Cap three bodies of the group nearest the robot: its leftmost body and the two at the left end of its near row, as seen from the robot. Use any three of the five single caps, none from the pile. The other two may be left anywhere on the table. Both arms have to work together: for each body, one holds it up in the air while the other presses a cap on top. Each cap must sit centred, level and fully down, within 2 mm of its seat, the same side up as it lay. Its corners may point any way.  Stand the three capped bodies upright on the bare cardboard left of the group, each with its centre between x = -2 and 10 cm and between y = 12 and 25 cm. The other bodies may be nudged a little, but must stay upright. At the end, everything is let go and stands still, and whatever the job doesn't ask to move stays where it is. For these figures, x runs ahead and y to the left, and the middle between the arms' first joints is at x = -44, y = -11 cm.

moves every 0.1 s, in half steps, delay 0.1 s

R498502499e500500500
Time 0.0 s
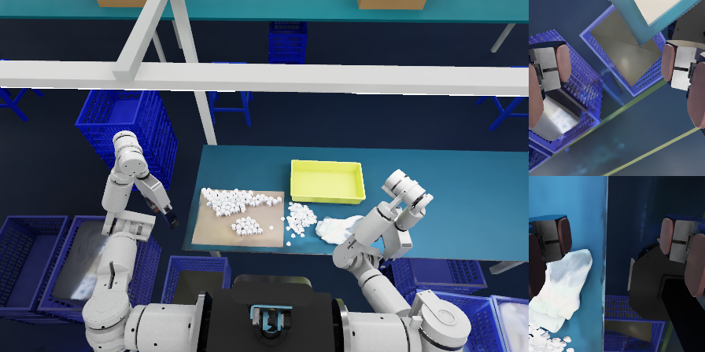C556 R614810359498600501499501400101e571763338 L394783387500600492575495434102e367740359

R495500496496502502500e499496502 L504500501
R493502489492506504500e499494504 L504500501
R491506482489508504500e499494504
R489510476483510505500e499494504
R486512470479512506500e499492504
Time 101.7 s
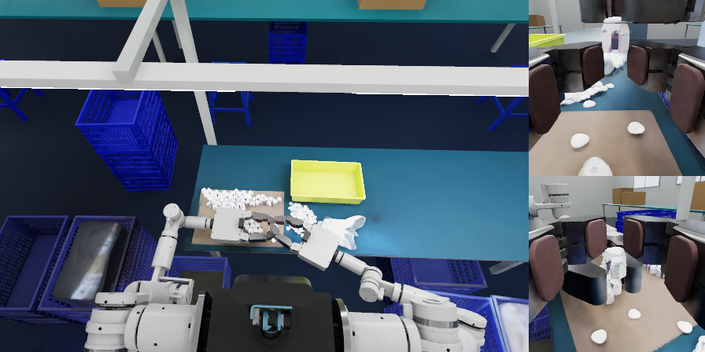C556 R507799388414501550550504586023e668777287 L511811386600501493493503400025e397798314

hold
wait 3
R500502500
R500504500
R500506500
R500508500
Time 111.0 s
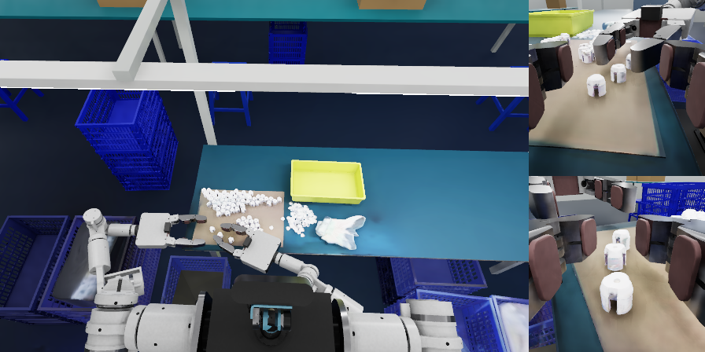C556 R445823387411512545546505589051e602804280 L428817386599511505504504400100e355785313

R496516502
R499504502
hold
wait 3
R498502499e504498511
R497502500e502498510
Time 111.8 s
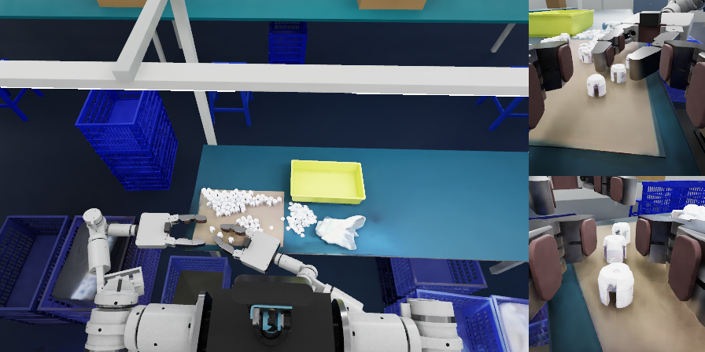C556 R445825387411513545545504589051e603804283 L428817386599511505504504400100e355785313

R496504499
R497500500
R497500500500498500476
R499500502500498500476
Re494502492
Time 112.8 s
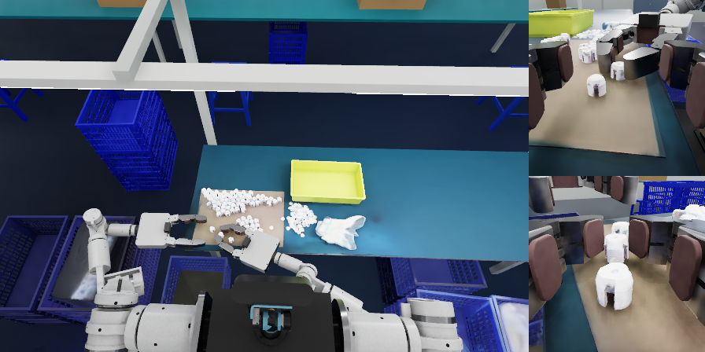C556 R444825388411513544544503590026e603804284 L428817386599511505504504400100e355785313

hold
hold
hold
hold
R500496500
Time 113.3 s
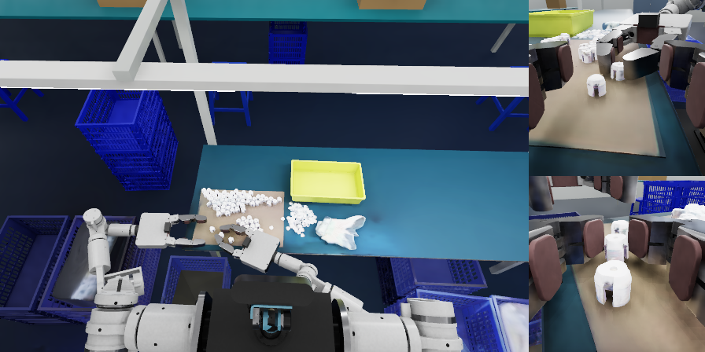C556 R444826388411513544545503589026e603804284 L428817386599511505504504400100e355785313

R500494500
R500480500
R500466500
R499448502 L504500498
R499436502500500503500 L508500499500500497500
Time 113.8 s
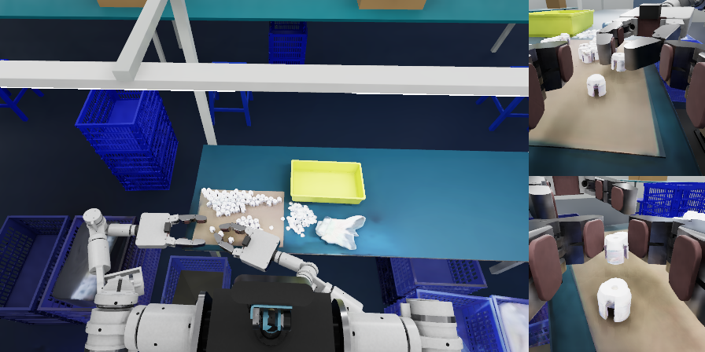C556 R444820388411513543544503590026e601804281 L428817386599511505504504400100e356786313

R499432502501502506500 L530500498501500493460
R500436500e471500476 L548500498502500488460
R500458500 L555500496500500487494
R499476502 L558498496500500487500
R500492500 L548496498499500492500
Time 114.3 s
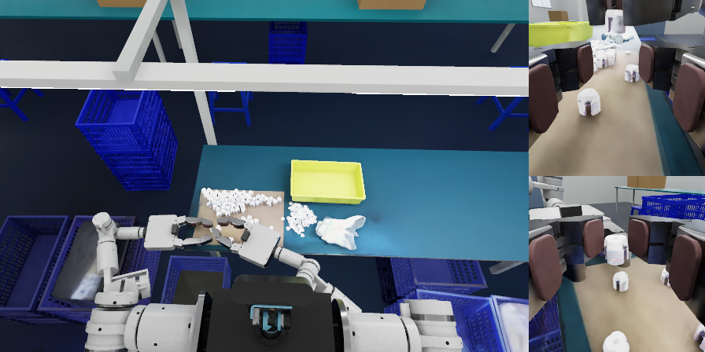C556 R444806388411511544545504589026e595804276 L438817386600503505505504400058e361789312

L538496500
L524494499
L514492499
L507494501
L502496501
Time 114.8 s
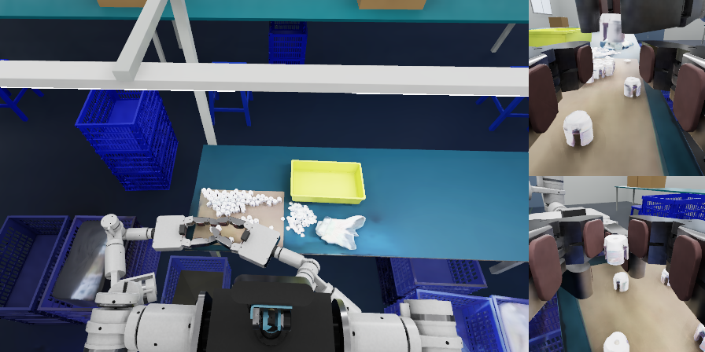C556 R444805388411511544545504589026e595804276 L446815385600500505505504400058e365792310

hold
hold
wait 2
L502498501500500500487
L503498503500500500487
L503496503
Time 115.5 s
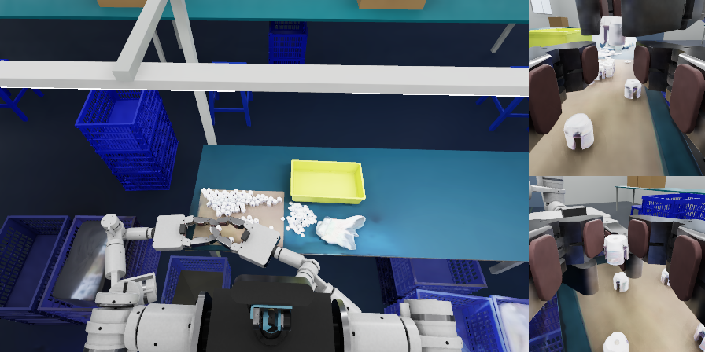C556 R444805388411511544545504589026e595804276 L446815386600500505505504400046e366792310

L505494504
L503494503
L502496501
L501498498
L501498498
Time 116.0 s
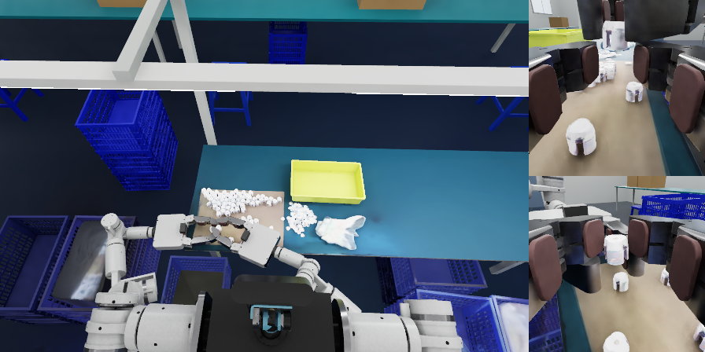C556 R444805388411511544545504589026e595804276 L447814386600500505505504400046e366793310

hold
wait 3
L500498500500500500485
L500498500500500500485
hold
hold
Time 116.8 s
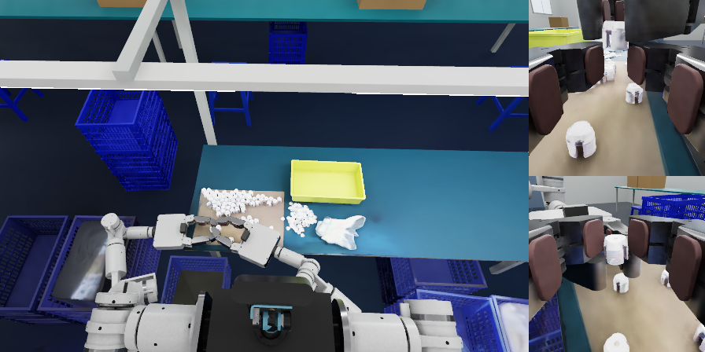C556 R444805388411511544545504589026e595804276 L447814386600500505505504400031e366793309

hold
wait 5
L500500500500500500495
L500500500500500500495
hold
hold
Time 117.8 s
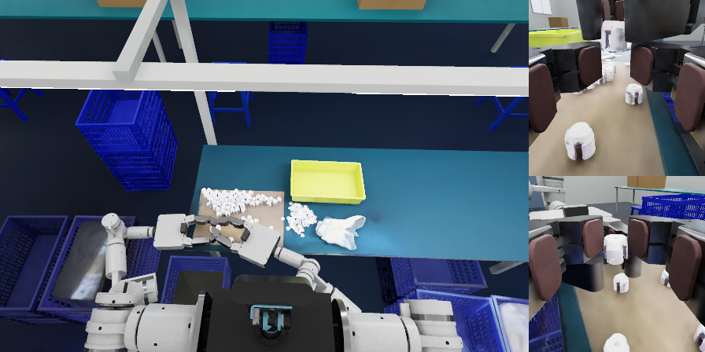C556 R444805388411511544545504589026e595804276 L447813386600500505505504400026e366793309

hold
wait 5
R498500499500500500526
R500500500500500500526
R500500500500500500507
hold
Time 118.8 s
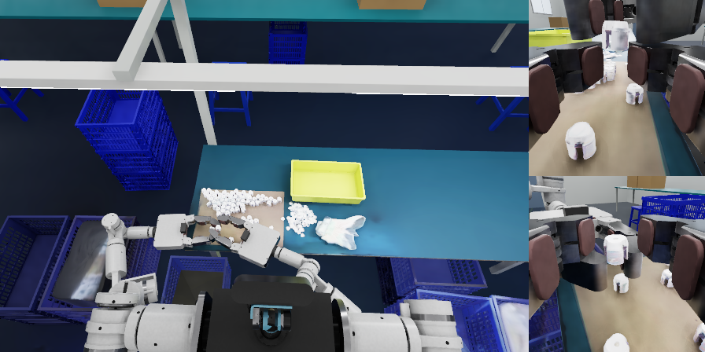C556 R444805388411511544545504589052e594804276 L447814386600500505505504400026e366793309

R500494500
R500488500
R505480497
R512472495
R532474490
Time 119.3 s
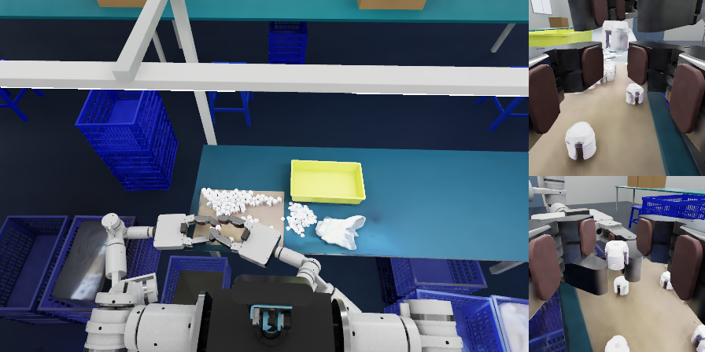C556 R445802387411511544545504589051e594804274 L447814386600500505505504400026e366793309

R548480482
R571500499502512501540e514502429 L507500501
R587516514502522504540e503498402 L513500500500502500500
R594528520499526504522 L535502498500506500500
R596532524500528503511 L557502500502508501500
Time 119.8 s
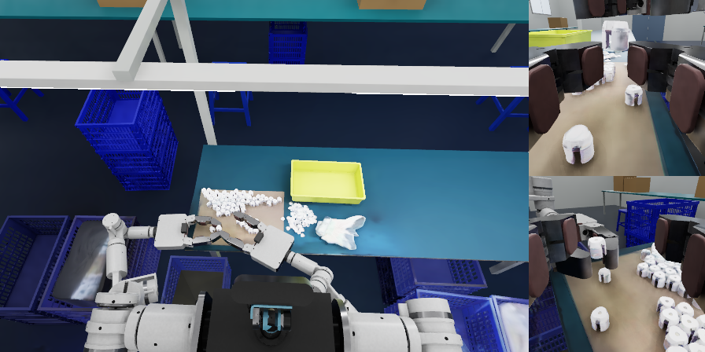C556 R465801388417508556556504583099e597804257 L451814386600500503503503400026e368793310

R598536526500528503500 L567500500501508498500
R597534527502528504500 L570500500501508498500
R597536527503528503500 L570500500500508500500
R598538526502528501500 L570498500500508500500
R591536525500526503500 L558498501500508500500
